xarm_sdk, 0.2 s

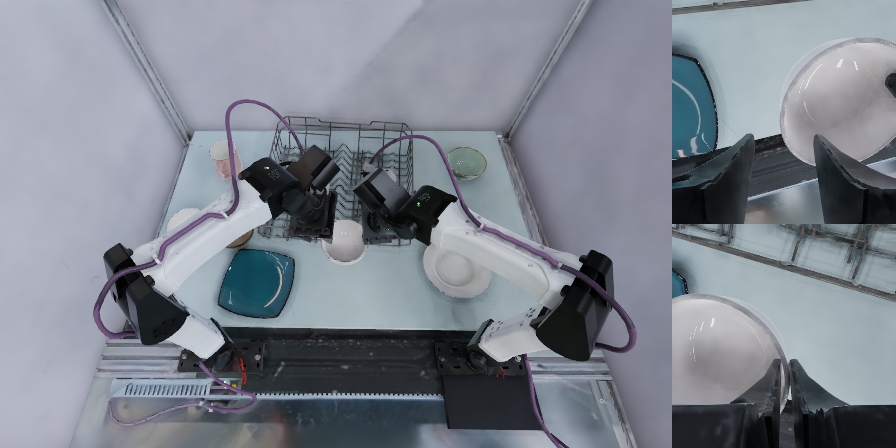R 242 -42 189, 48 26 -83, 19 -96 -20, 5. L 228 65 214, 30 -22 -93, -17 -97 17, 42. Camera -119 12 855, 51 2 -86, 1 -100 -2
right.set_servo_cartesian([241.6, -41.6, 189.3, -166.8, -31.0, 4.1])
right.set_gripper_position(50)
left.set_servo_cartesian([227.8, 65.2, 214.2, 169.4, -19.3, -6.3])
left.set_gripper_position(430)

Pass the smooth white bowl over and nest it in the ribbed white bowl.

right.set_gripper_position(0)
left.set_servo_cartesian([237.5, 63.2, 206.2, 170.0, -20.6, -6.0])
left.set_gripper_position(424)
